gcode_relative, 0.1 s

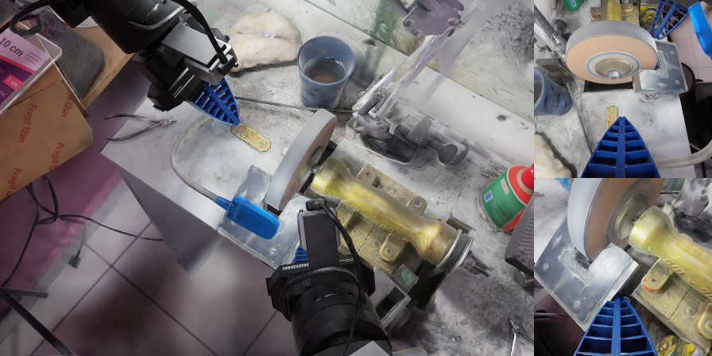R 433 -135 40, 51 47 -72, 69 -72 2, 0. L 502 45 102, 3 -65 -76, -100 0 -4, 0. Camera 249 -199 750, 30 22 -93, 59 -81 0

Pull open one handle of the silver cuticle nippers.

T1 G91 G1 X-0.9 Y-7.8 Z2.3 A0.3 B0.3 C0.2 S0.0
T2 G91 G1 X-7.0 Y17.9 Z3.8 A3.6 B0.5 C2.1 S22.0
